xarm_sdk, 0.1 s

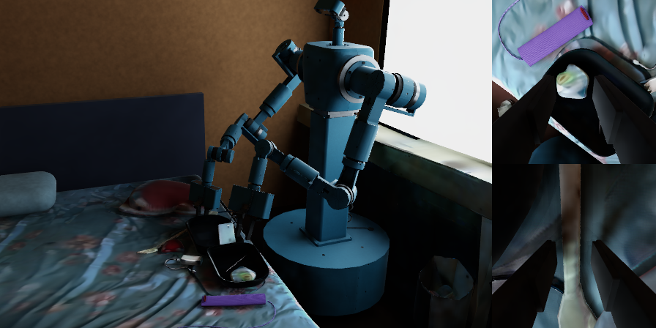R 533 -142 19, 19 5 -98, 57 -82 7, 30. L 513 338 183, 33 24 -91, 61 -80 1, 33. Camera 988 1678 951, -32 -88 -34, -94 34 0
right.set_servo_cartesian([533.1, -142.0, 18.8, 176.1, -10.4, 35.3])
right.set_gripper_position(355)
left.set_servo_cartesian([512.7, 338.1, 182.5, 179.6, -24.1, 37.5])
left.set_gripper_position(394)

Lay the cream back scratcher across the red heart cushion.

right.set_servo_cartesian([533.1, -141.1, 18.7, 176.1, -10.4, 35.3])
right.set_gripper_position(257)
left.set_servo_cartesian([511.7, 337.3, 180.7, 179.7, -24.1, 37.4])
left.set_gripper_position(406)
